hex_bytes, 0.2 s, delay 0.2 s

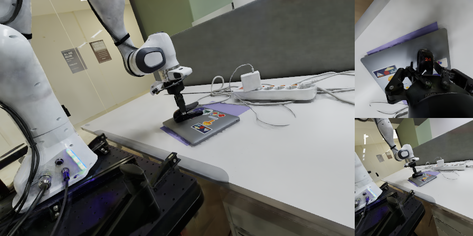R -57 284 753, 0 100 0, -11 0 99, 68. Camera 320, -11 35 93, 95 31 0

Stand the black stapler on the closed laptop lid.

8017FB71D8108077FB021
